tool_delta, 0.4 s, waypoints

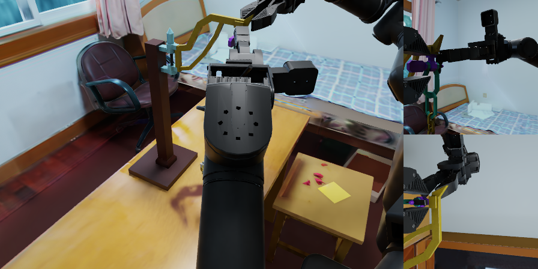R 111 209 695, -57 18 -80, -82 0 58, 21. L 81 231 618, 5 0 100, 0 100 0, 33. Camera 760, 0 61 79, 100 0 0

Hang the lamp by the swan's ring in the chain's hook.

R500502474499500500501 L500501476500500500501
